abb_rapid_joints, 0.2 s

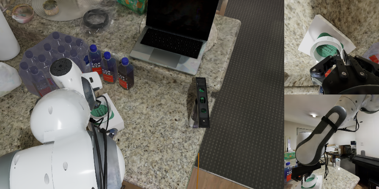R joints 10 2 18 -137 -14 150 47, 487 243 96, 21 -1 -98, 11 99 1, 13. Camera -10 -130 1034, 54 16 -83, 29 -96 0
MoveAbsJ [10.1,2.4,17.7,-137.1,-13.6,150.0,46.5], vmax, fine, tool0;
g_MoveTo 13.1;

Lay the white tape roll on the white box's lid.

MoveAbsJ [10.4,2.0,17.9,-136.1,-13.0,147.6,45.9], vmax, fine, tool0;
g_MoveTo 0.5;
